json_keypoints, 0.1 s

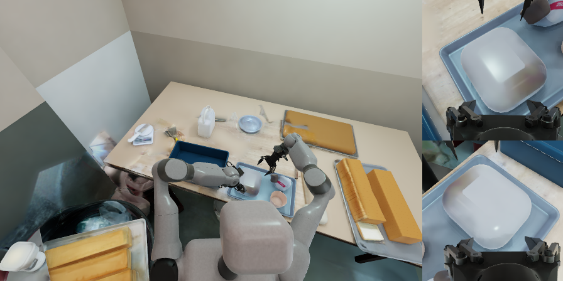R 581 -308 107, -13 44 -89, 93 37 5, 89. L 471 -146 105, 29 -35 -89, -81 -58 -4, 89. Camera -73 71 1213, 64 -3 -77, -2 -100 2
{"right": {"points": [596.9, -360.5, 213.3, 530.6, -327.9, 104.0, 632.1, -287.4, 109.4]}, "left": {"points": [435.9, -103.4, 211.7, 426.7, -177.4, 103.0, 515.8, -114.0, 107.3]}}

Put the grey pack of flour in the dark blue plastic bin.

{"right": {"points": [591.0, -356.1, 166.9, 523.1, -324.7, 58.2, 624.0, -282.7, 62.4]}, "left": {"points": [437.8, -106.9, 170.0, 428.5, -180.1, 60.7, 517.6, -116.7, 65.5]}}
